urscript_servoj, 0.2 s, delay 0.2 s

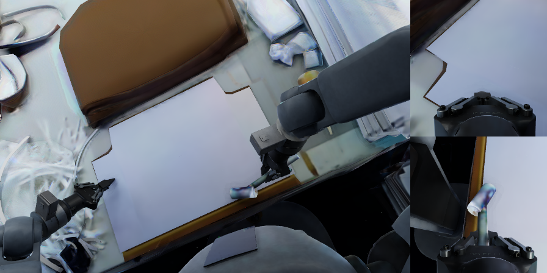R joints 57 50 -123 125 64 -18 -23, 220 -94 52, -24 34 -91, 97 16 -20, 17. L joints 89 -29 -45 -99 -22 18 55, 374 352 11, 37 -53 -76, -82 -58 0, 0. Camera 138 -60 897, 29 10 -95, -31 -93 -19
servoj([0.9954, 0.8802, -2.1402, 2.1796, 1.1185, -0.3067, -0.4049]) # right
rq_move(213) # right
servoj([1.5502, -0.5116, -0.7863, -1.7339, -0.3762, 0.3075, 0.9681]) # left
rq_move(255) # left

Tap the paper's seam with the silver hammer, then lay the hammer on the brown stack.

servoj([1.1517, 0.7479, -2.2131, 2.2225, 1.0367, -0.3413, -0.5396]) # right
rq_move(255) # right
servoj([1.5521, -0.5114, -0.7831, -1.7333, -0.3741, 0.3153, 0.9652]) # left
